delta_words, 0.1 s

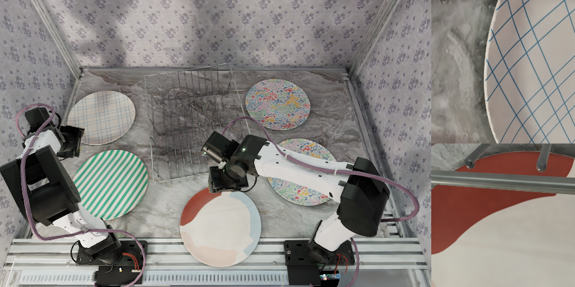R 15 811 331, -27 96 3, 95 26 18, 23. L -456 857 518, 0 84 54, 21 -53 82, 38. Camera 931, 0 86 51, 100 0 0

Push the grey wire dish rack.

R left 23 down 5 near 3 tipnear 5 ccw 1 tipleft 1 close 1 L right 3 down 2 near 3 tipnear 2 ccw 3 tipright 6 close 1
